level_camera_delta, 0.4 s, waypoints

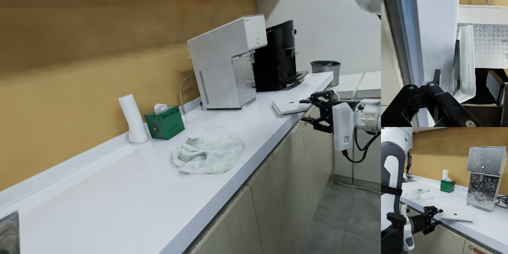R 353 268 670, -48 3 88, -2 -100 3, 60. Camera 281, -8 32 94, 97 26 0

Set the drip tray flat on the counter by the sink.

R500501500500500500496
